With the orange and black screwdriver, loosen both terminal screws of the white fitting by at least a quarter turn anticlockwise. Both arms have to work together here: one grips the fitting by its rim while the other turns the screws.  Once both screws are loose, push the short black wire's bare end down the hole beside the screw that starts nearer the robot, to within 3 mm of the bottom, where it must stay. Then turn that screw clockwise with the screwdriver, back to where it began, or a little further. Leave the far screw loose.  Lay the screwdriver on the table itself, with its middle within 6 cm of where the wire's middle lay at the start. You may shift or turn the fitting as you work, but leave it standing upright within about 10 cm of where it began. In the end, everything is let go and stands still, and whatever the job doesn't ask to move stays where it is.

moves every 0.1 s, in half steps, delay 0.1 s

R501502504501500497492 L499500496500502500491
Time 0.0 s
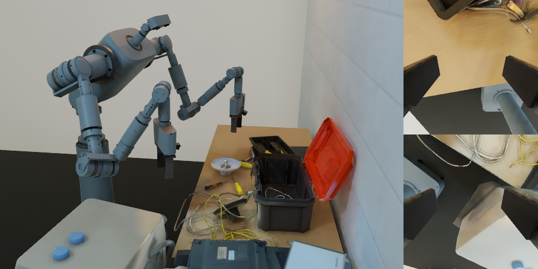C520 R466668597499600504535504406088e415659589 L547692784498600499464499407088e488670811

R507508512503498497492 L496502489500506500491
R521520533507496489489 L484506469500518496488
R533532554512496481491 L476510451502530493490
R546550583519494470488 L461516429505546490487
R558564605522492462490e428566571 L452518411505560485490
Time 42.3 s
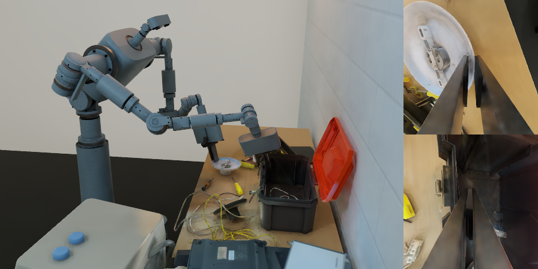C520 R571691661536588531593467484000e458631620 L517711722526594480427533560007e467680808

R477504502
R479502501
R479502501
R484502502
R490502502
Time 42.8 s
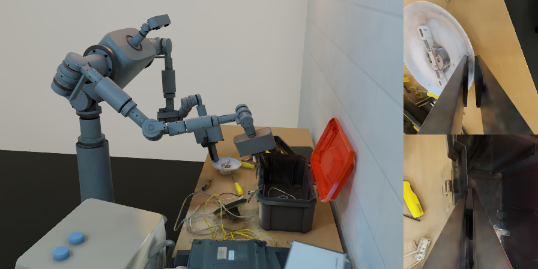C520 R567691662537588530593467484000e454636617 L517711722526594479427533560007e467680808

R496500500
hold
hold
hold
R496502501
R494502500
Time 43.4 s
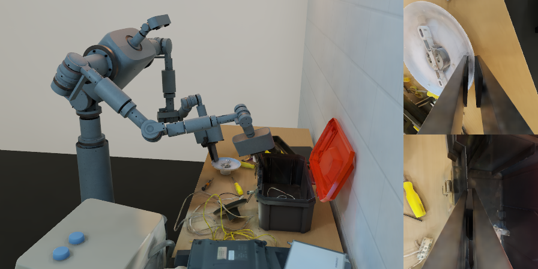C520 R566691662537588530593467484000e453637616 L517711722526594479427533560007e467680808

R487500499
R482500498
R487502499
R491502499
R496502500
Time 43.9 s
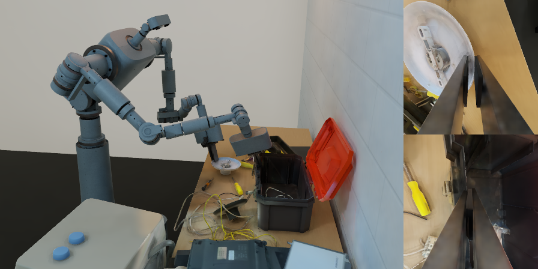C520 R563691662537588530593467484000e452639614 L517711722526594479427533560007e467680808

hold
hold
hold
R500476500
R502452499
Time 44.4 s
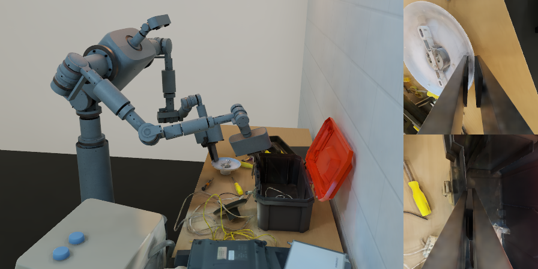C520 R562690662536588530593467484000e451639614 L517711722526594479427533560007e467680808

R500440500
R494436500
R449458500500500500514
R408482500500500500505
R400512494492506507500
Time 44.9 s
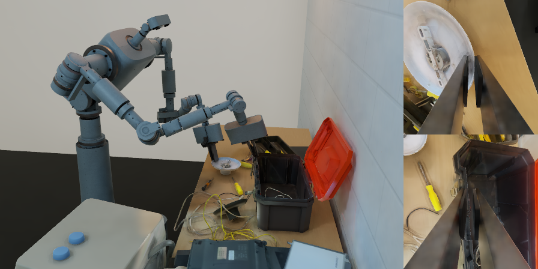C520 R554678662536588530593468484006e451638610 L517711722526594479427533560007e467680808

R407524491485510512500
R425550487470520524508
R439574480458532537509
R444578482453536541507
R444580482451536541500
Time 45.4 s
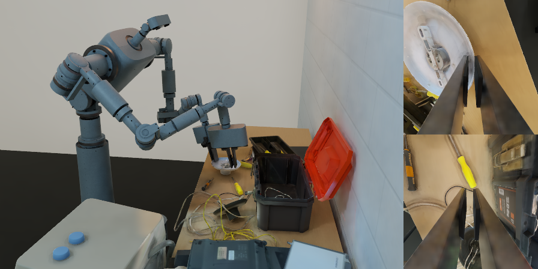C520 R532691656517599500594484469009e449641612 L517711722526594479427533560007e467680808

R443576485453534541505
R444574487455534540500
R461564493468524529500
R477552500481512518500
R489540500493506509500
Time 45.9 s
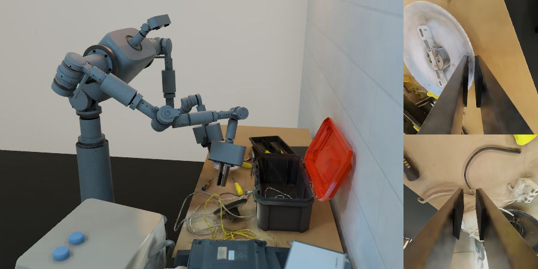C520 R519711652480591464585498447015e459632637 L517711722526594479427533560007e467680808

R496528501
R501512502
hold
hold
hold
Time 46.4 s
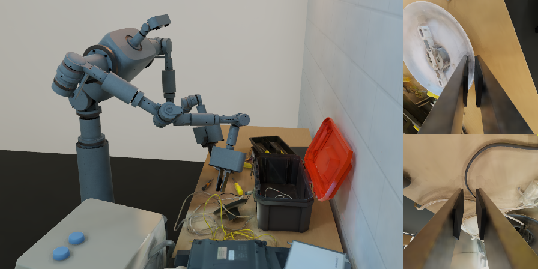C520 R519716651477590463584499445015e460630642 L517711722526594479427533560007e467680808

R496508501498498501500
R492516503496496501500
R491524505496496501500
R493530505496498501500
R495522504
R497512503
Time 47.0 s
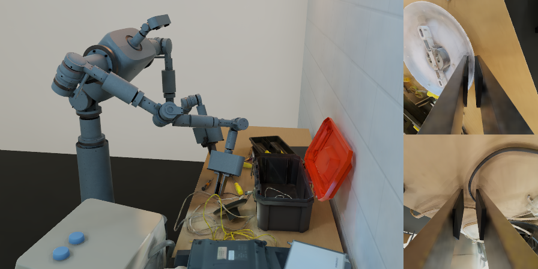C520 R517721651477588460585498447015e460631645 L517711722526594479427533560007e467680808

R500506500
hold
hold
hold
R499502503500500500484
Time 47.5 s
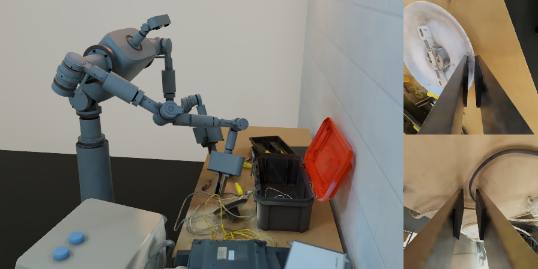C520 R517721652477588459585498448015e460630647 L517711722526594479427533560007e467680808

R499502503500500500484
R499502503e503494509
R496496501
Re502494510
Re503494514
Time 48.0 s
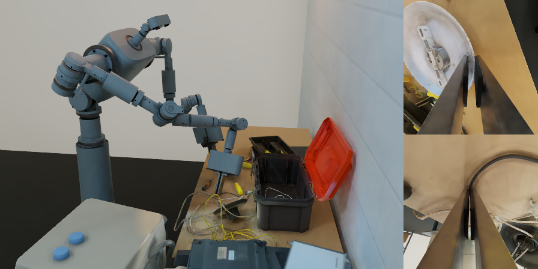C520 R516721653477589460585499448001e460631646 L517711722526594479427533560007e467680808

Re503494514
Re501494515
Re501496515
R501498502503500497499
R501496502508500493499
R501494502516502486499
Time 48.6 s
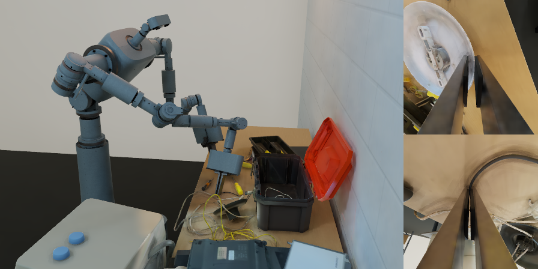C520 R517721654478590461585498448001e458633643 L517711722526594479427533560007e467680808

R498492505522502479499
R497490503522502479499
R497488503523504481499
R499470509535510485499
R502454512546512487499
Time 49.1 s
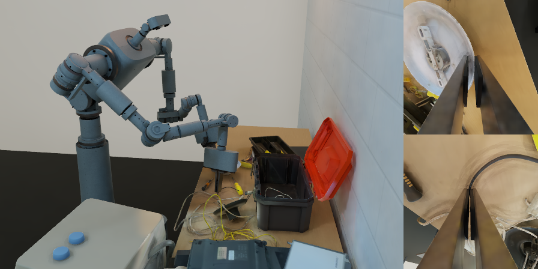C520 R517718656493598482583496444001e449645624 L517711722526594479427533560007e467680808

R506446511555516486499
R504444511559518487499
R501458504543512490499
R498474501528508494499
R497488499512504498499
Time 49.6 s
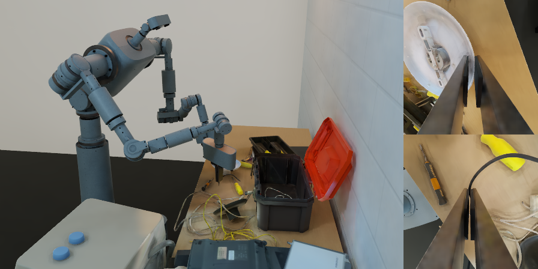C520 R518706659503596526575515436001e437653609 L517711722526594479427533560007e467680808

R497494497
R497496499
R497498499
R497498499
R497496499
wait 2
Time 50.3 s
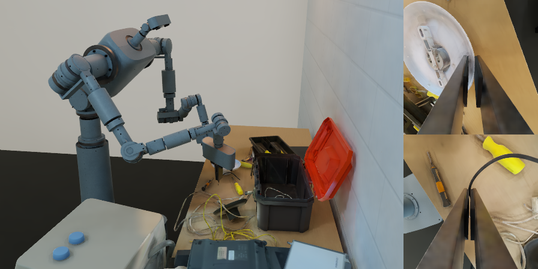C520 R518705660504595530575517436001e436654608 L517711722526594479427533560007e467680808

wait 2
R500500506504500499499
R502498512506502498499
R506490540518504496499
R512482568528506494499
R514480591538510493499
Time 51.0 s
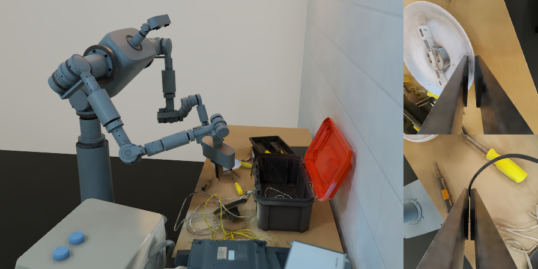C520 R519703665507592538574520436001e433657610 L517711722526594479427533560007e467680808

R517476605545512490499
R516478607545512490499
R515480610545512490499
R515482610545512490499
R514482608546512492499
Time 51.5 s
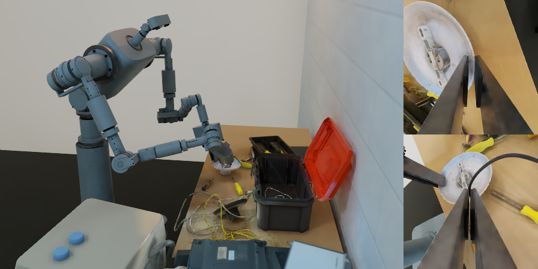C520 R525697693522568570571538440001e425667623 L517711722526594479427533560007e467680808

R510492590538510493499
R507502570530508495499
R504516539516504498499
R500528517506500500499
R500524506
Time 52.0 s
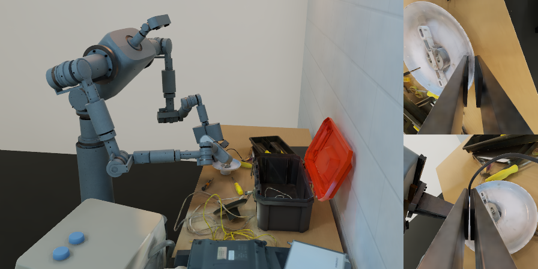C520 R527697711530546583569549448001e417672636 L517711722526594479427533560007e467680808

R501518502
R500508500
hold
hold
hold
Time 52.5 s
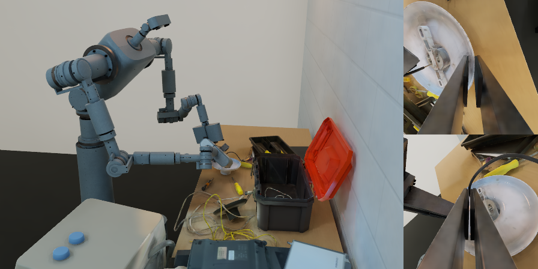C520 R527700711530546584569550448001e417673637 L517711722526594479427533560007e467680808

R502502499
R503504501500502500499
R503508501
R503510501
R502510499
R500508500
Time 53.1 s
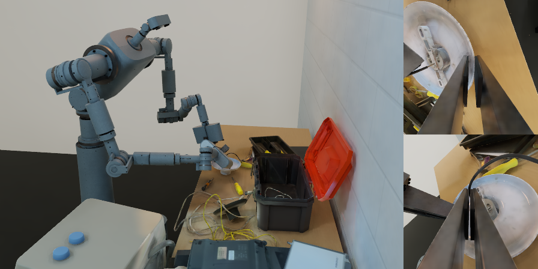C520 R527702711531546584569550447001e417673638 L517711722526594479427533560007e467680808

hold
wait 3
R500502500
R498504501
R498506501
R500504500
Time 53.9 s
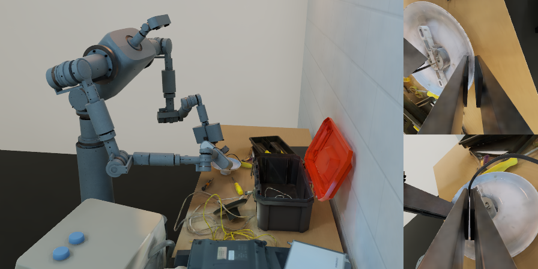C520 R527703711531546583569550447001e416673638 L517711722526594479427533560007e467680808

R500504500501502497499
R500506500
R498510501
R500508500
R500510500
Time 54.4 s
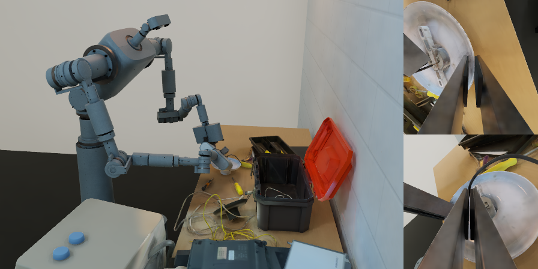C520 R528704712532544584569549447001e415673638 L517711722526594479427533560007e467680808

R500510500
R498508501
R498508501
R500506500
R500504500
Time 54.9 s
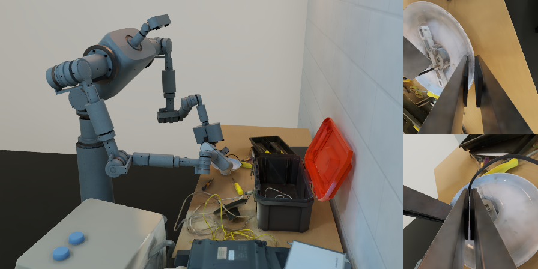C520 R528704713532543584569550448001e416673639 L517711722526594479427533560007e467680808

R497504499
R497504499
R500504500
hold
hold
R497504499
R497504499
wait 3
R499504498
R498498501499498503499
R498494501
R500488500
R499486498
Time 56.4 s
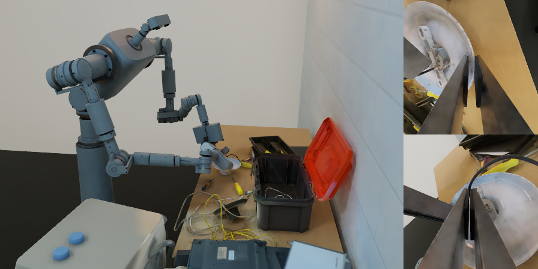C520 R528704713531544584569550448001e416673639 L517711722526594479427533560007e467680808

R499482498
R500482500
R500486500
R500490500
R500494500
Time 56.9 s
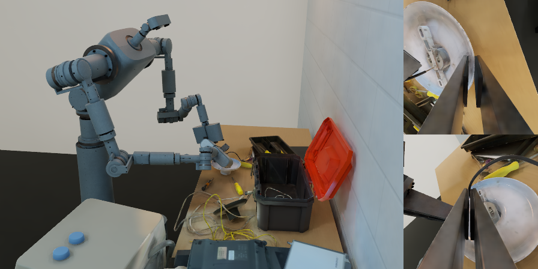C520 R528700712531544584569550448001e416673639 L517711722526594479427533560007e467680808

R500496500
hold
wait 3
R500506496501502502499
R502512493501504504499
R502514493
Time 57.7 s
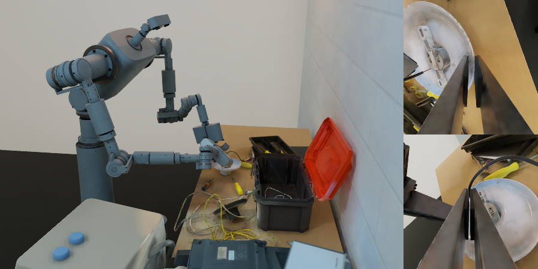C520 R528700712531545584569550448001e416673638 L517711722526594479427533560007e467680808

R502516493
R500514496502500499499
R499512498
R500508500
hold
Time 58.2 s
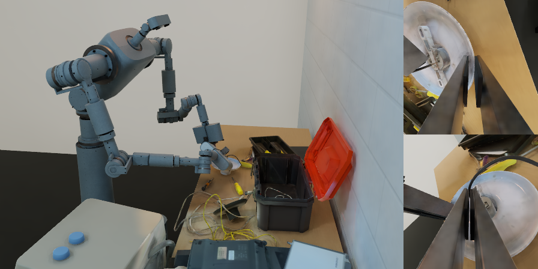C520 R528704711531544584568551448001e416673638 L517711722526594479427533560007e467680808

hold
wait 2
R500502500499500498499
R500502500
R500506500501500497499
R500508500500498496499
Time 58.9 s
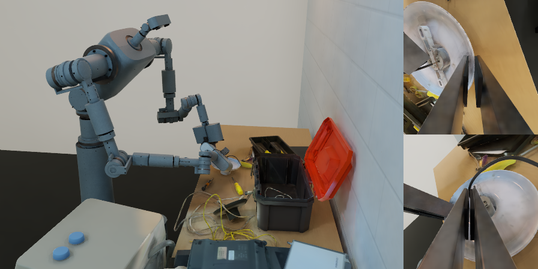C520 R528704711532544584568551448001e416673639 L517711722526594479427533560007e467680808

R498510501
R501508502499500496499
R501508502
R500506500500498496499
R500504500
